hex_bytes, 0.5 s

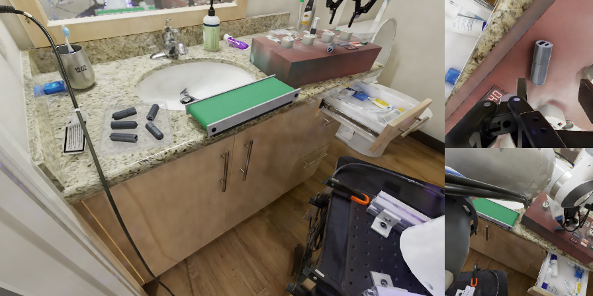R 374 172 747, 6 98 17, -90 -2 43, 50. Camera 354, 3 70 71, 100 -4 0

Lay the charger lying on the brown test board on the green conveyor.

7EC7F58BE8298D38BA6CA
